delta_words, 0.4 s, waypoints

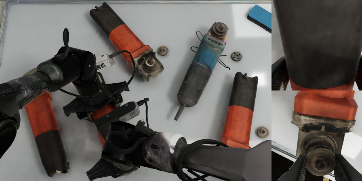R -34 771 132, -3 100 4, 87 1 49, 30. L -92 836 271, 17 97 -16, 92 -10 37, 65. Camera 886, -1 93 37, 100 1 0

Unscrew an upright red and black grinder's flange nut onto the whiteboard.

R right 0 tipaway 1 ccw 50 close 30 L up 1 away 1 tipaway 0 close 40
